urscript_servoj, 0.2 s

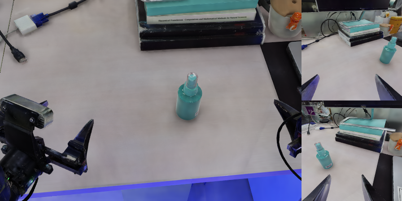R joints -5 37 10 8 -32 -9, 262 -237 136, 84 45 -31, 46 -89 -4, 49. L joints -32 70 -1 63 -3 -1, 269 142 119, 86 -48 -18, -48 -88 3, 88. Camera -39 19 617, 55 -4 -83, -7 -100 0
servoj([-0.0934, 0.6481, 0.1828, 0.1413, -0.5517, -0.1517]) # right
rq_move(113) # right
servoj([-0.5616, 1.2295, -0.0142, 1.1011, -0.0588, -0.0119]) # left
rq_move(0) # left

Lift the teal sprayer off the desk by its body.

servoj([-0.0972, 0.7716, 0.2662, 0.1299, -0.6641, -0.2507]) # right
rq_move(116) # right
servoj([-0.6304, 1.4784, 0.0254, 1.3385, -0.0242, 0.0051]) # left
